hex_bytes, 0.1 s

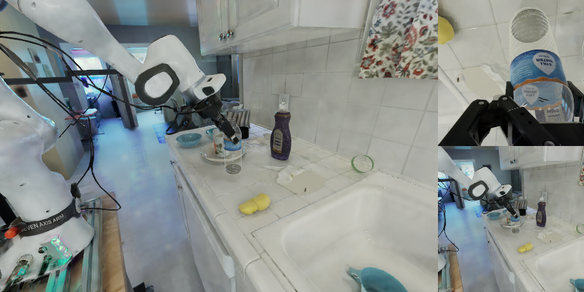R 31 212 569, 51 85 15, -27 0 96, 59. Camera 376, -3 38 92, 100 7 0

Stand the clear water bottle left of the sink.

85C7F37FC8097F5809574
